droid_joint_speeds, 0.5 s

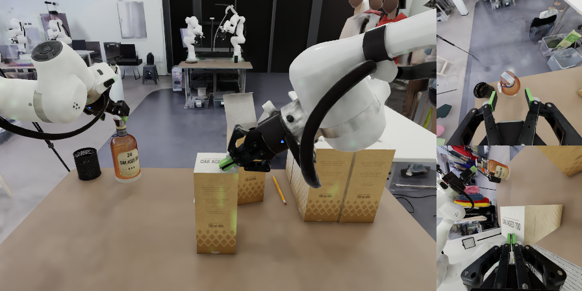R joints 69 -22 -28 -141 58 153 -4, 399 -5 264, 12 79 -61, 2 -61 -79, 0. L joints -39 -1 37 -126 3 171 -1, 694 371 260, 71 -4 -71, -5 -100 0, 66. Camera -159 -14 580, 90 4 -43, 5 -100 0

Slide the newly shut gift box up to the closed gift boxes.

[-0.37, 0.10, 0.49, 0.27, -0.98, -0.35, 1.20, 1.00, 0.03, 0.05, -0.01, 0.02, 0.05, 0.01, -0.10, 0.18]
